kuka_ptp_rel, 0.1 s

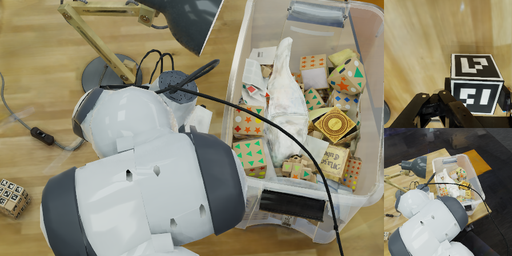R joints -6 34 -7 -121 46 156 -109, 569 -121 65, 17 20 -97, -81 59 -2, 58. Camera 1 22 1237, 44 -21 -87, -42 -91 0

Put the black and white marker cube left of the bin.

PTP_REL {A1 -0.02, A2 -0.04, A3 -0.02, A4 -0.07, A5 -0.01, A6 -0.02, A7 -0.01}
GRIP(17.7)
